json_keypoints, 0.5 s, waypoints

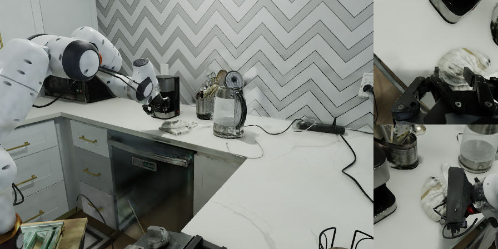R 699 -463 90, 54 -25 -80, 3 -95 31, 50. Camera -572 -381 435, 94 -17 -30, -17 -98 0
{"arm": {"points": [634.0, -432.8, 186.3, 697.7, -429.5, 78.8, 699.6, -495.8, 100.6]}}

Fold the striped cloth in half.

{"arm": {"points": [671.9, -444.7, 121.3, 741.0, -443.9, 17.1, 742.1, -510.0, 41.0]}}
